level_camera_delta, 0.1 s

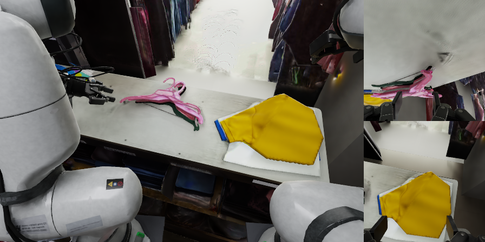R 353 311 438, 7 87 49, 100 -3 -8, 90. L -320 600 652, 73 62 28, -33 -4 94, 53. Camera 1259, -3 77 64, 100 4 0

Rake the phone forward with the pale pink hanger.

L496505514498491491501
